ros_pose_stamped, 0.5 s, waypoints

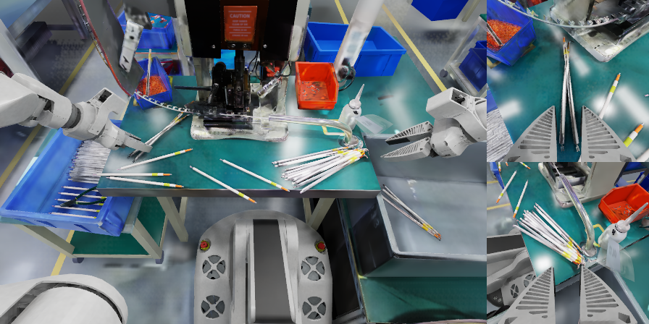R 468 -309 110, 33 43 -84, 89 -44 12, 46. L 554 389 26, 39 -31 -87, -61 -79 1, 45. Camera 23 76 660, 59 0 -81, 0 -100 0
right_pose: {position: {x: 0.4685, y: -0.3093, z: 0.1101}, orientation: {x: -0.806, y: -0.520, z: -0.267, w: 0.097}}
right_gripper: {position: 0.0459}
left_pose: {position: {x: 0.5536, y: 0.3887, z: 0.0258}, orientation: {x: 0.915, y: -0.310, z: 0.243, w: 0.086}}
left_gripper: {position: 0.0448}

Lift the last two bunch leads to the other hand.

right_pose: {position: {x: 0.4685, y: -0.3092, z: 0.1101}, orientation: {x: -0.806, y: -0.520, z: -0.267, w: 0.097}}
right_gripper: {position: 0.0466}
left_pose: {position: {x: 0.5561, y: 0.3886, z: 0.0165}, orientation: {x: 0.915, y: -0.310, z: 0.245, w: 0.086}}
left_gripper: {position: 0.0456}
